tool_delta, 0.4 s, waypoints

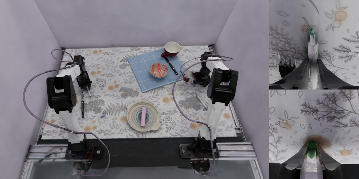R 424 930 594, 1 100 0, -2 0 100, 12. L -333 928 579, -10 97 24, 92 0 38, 11. Camera 943, -2 86 52, 100 3 0

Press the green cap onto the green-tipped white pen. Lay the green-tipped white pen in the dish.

R549497448499521518488 L476538439485508497489
